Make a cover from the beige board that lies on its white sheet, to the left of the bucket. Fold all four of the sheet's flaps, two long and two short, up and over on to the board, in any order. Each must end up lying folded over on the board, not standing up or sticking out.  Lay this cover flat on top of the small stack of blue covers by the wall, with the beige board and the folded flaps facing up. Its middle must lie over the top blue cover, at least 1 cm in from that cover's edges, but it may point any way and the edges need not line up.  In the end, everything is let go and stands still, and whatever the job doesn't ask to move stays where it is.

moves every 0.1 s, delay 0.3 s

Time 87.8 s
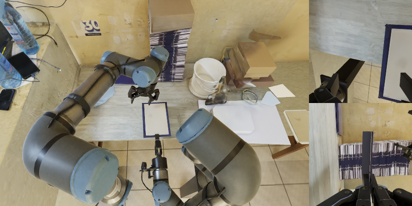C559 R501726335491495599501400495003 L476700367473594480595530510087

L436463518515500484500
L436463513518501487500
L437463509520502491500
L440463505520502495500
L443464501520503498500
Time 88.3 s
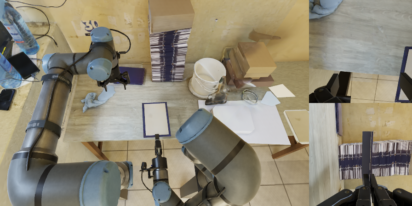C559 R501726335491495599501400495003 L446683377501600498599499514087

L448467498519503501500
L452469495518503504500
L458472494516502506500
L463475493514501507500
L470479493512501507500
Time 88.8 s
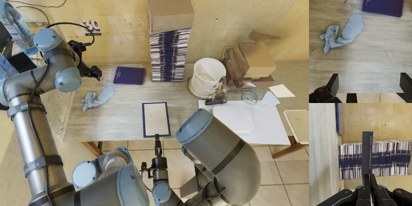C559 R501726335491495599501400495003 L420666378507595529599491507087

L476483493509501507500
L483487495507501505500
L490493497504501503500
L495497499
hold
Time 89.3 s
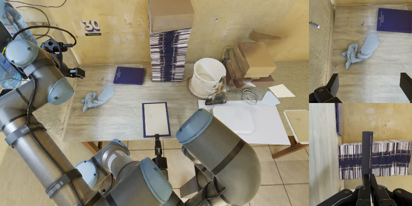C559 R501726335491495599501400495003 L405656374497588547600501504087

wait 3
R500500501
R499499502497499499497
R498497505494498497497
R497495507491497496497
R496494509490495496497
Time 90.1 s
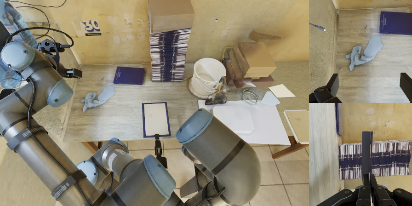C559 R501726335491495599500400495003 L404655374496587549600503503087

R496493511489494497497
R495491512488492497497
R495490513488491497497
R495489513489489497497
R496488513491488498497
